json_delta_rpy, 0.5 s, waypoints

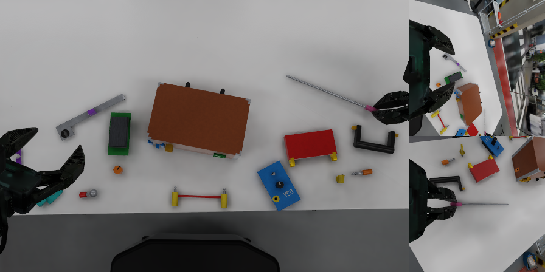R 520 -430 23, 12 33 -94, 92 -39 -2, 11. L 411 259 184, 69 -24 -68, -34 -94 -2, 85. Camera 303 -1 843, 17 -1 -98, 2 -100 2

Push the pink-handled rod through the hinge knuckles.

{"right": {"position": {"x": -6.0, "y": 22.2, "z": 36.2}, "rotation": {"roll": 0.4, "pitch": -1.0, "yaw": 3.7}, "grip": 0.00}, "left": {"position": {"x": 35.2, "y": -30.1, "z": -47.1}, "rotation": {"roll": 1.1, "pitch": -2.8, "yaw": -12.1}, "grip": 0.43}}
